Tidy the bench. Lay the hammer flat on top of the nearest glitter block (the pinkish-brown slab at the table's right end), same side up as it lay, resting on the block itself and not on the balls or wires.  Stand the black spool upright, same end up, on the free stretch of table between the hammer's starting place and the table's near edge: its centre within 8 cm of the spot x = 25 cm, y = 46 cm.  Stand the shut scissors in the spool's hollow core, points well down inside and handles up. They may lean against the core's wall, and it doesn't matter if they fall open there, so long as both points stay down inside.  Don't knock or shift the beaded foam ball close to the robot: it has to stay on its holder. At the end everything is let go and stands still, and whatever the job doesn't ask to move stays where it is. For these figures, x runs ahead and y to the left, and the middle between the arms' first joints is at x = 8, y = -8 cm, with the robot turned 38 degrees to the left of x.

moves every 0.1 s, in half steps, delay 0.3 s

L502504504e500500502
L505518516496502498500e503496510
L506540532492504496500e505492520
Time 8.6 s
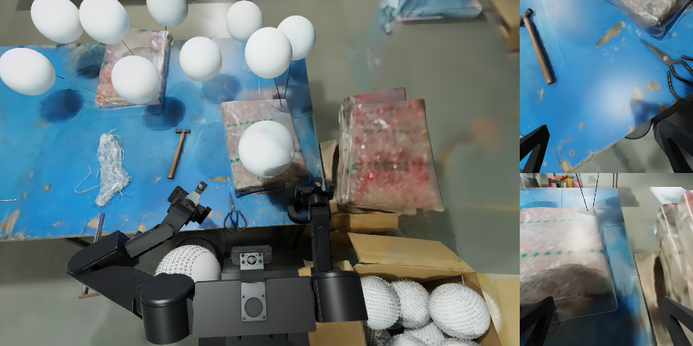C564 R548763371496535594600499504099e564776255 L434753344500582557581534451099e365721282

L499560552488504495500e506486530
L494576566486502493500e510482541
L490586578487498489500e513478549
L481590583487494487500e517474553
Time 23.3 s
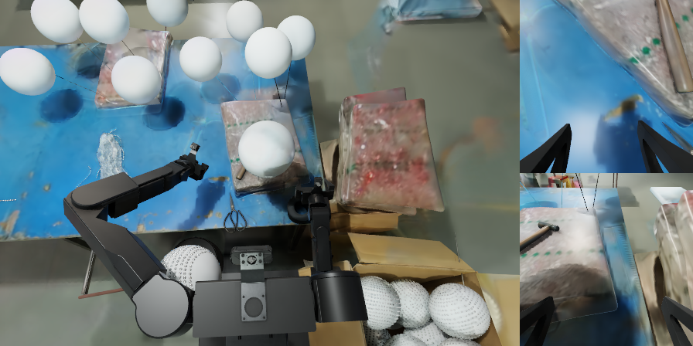C564 R548763371496535594600499504099e564776255 L433766389533575557588498453060e380681315

L410466499502502502500
L412462501504502504500
L408458503504502504500
L402464500502502504500e471496452
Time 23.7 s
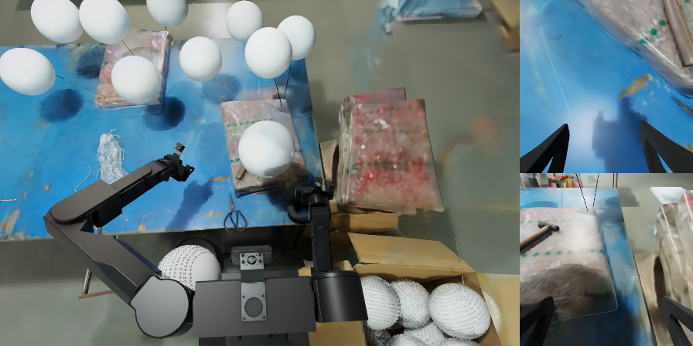C564 R548763371496535594600499504099e564776255 L418763384536578552584497446063e371680304

L398470498502502506500e473500454
L402464500504498502505
L404466498502500504505
L412464499502502504500
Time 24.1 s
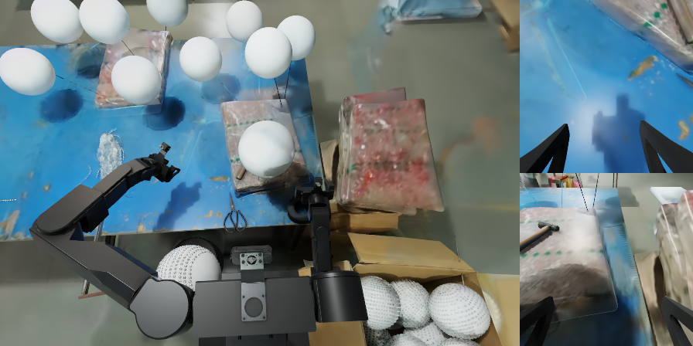C564 R548763371496535594600499504099e564776255 L404757381538579548580498440063e366678297

L429466510506496504500
L437472508506496504500
L448476501502500502500
L446474505504498502500
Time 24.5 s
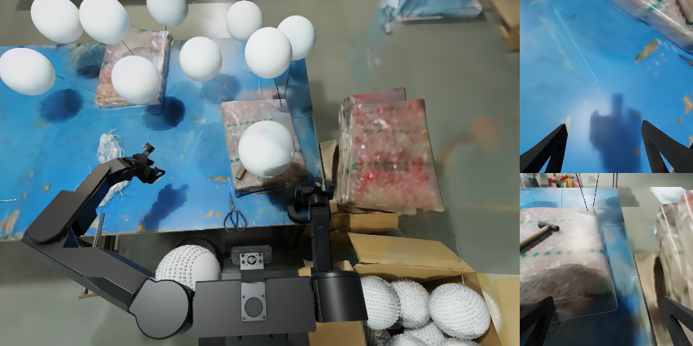C564 R548763371496535594600499504099e564776255 L391754379539580546578498437067e364678292

L446472507504496504500
L454478503504496504500
L462478506
L466482502504498502500
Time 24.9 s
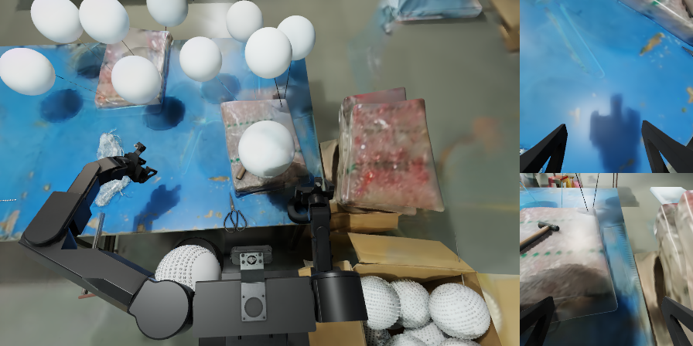C564 R548763371496535594600499504099e564776255 L386753378540581543576498435067e363677291

L466482502
L464480506504498502500
L466480504
L470482506504496502500
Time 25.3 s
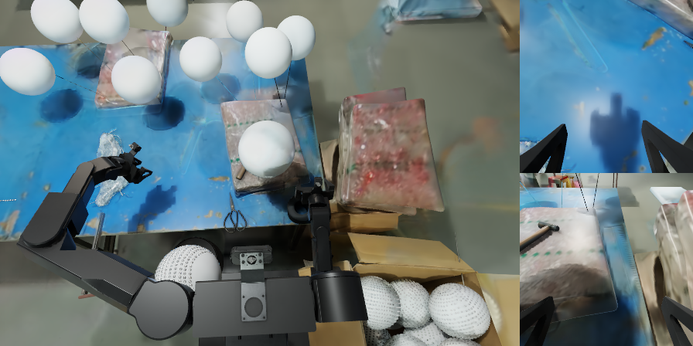C564 R548763371496535594600499504099e564776255 L383752377540581543575498434067e363677291

L480484507
L482486507
L484486507
L486486507
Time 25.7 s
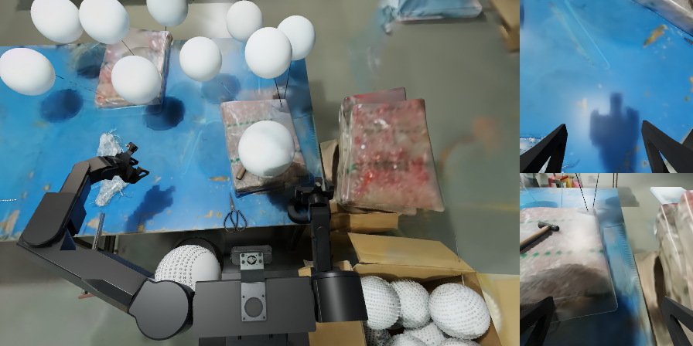C564 R548763371496535594600499504099e564776255 L380751376540581542575498434067e363677291

L486486505
L488488505
L492492502
L494496502
